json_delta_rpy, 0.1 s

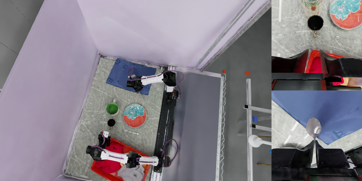R 298 -258 57, 12 -15 -98, -74 -68 1, 7. L 472 200 121, 0 -78 -62, -100 0 0, 44. Camera 238 148 1460, 6 -27 -96, -98 -20 0

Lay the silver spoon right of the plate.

{"right": {"position": {"x": -0.7, "y": 6.6, "z": -0.8}, "rotation": {"roll": -0.2, "pitch": 0.1, "yaw": 4.0}, "grip": 0.00}}
